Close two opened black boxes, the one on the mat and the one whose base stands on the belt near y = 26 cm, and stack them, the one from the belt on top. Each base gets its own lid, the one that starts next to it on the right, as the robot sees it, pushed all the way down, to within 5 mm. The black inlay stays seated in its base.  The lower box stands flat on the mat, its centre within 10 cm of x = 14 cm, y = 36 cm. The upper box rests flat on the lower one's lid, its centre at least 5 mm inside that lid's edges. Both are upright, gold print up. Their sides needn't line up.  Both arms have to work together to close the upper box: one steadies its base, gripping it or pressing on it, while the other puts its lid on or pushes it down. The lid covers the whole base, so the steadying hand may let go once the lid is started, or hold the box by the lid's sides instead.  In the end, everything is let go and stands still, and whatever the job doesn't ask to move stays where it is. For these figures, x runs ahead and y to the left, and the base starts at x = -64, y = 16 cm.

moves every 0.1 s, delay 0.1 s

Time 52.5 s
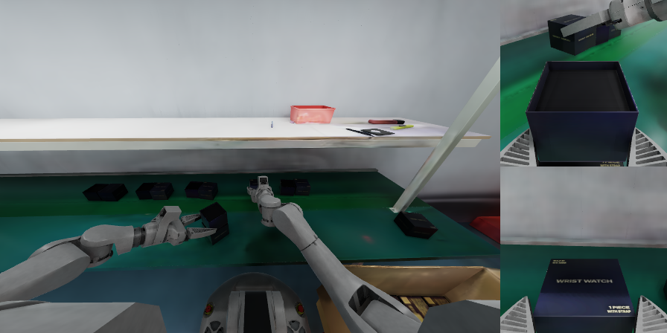C530 R510628413493543590600501508108e553605262 L451636357564550558567499426097e377551233 E500530

hold
R499501499
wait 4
R493490492500497500500
R487480484501495500500
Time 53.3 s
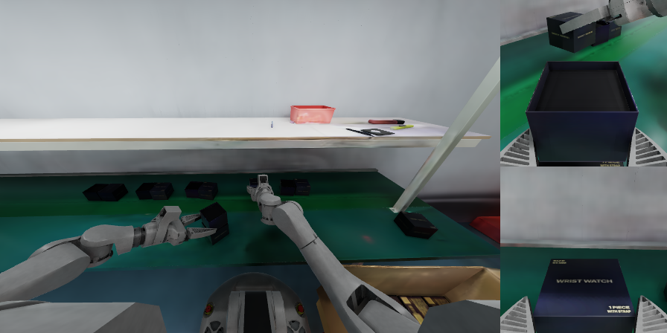C530 R509627412492544590600501509108e552604262 L451636357564550558567499426097e377551233 E500530

R483475480501494500500 L500501500
R482476478501493500500
R482476479501493499500
R487484485500495499500
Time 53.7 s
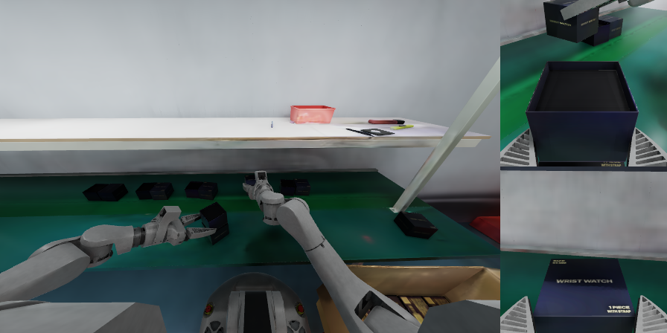C530 R502616404484542589598500518108e554605260 L451636357564550558567500426097e377551233 E500530

R486484484500495500500 L501502500
R483480480501494500500 L501502500
R481477478502493499500
R487486484501495499500
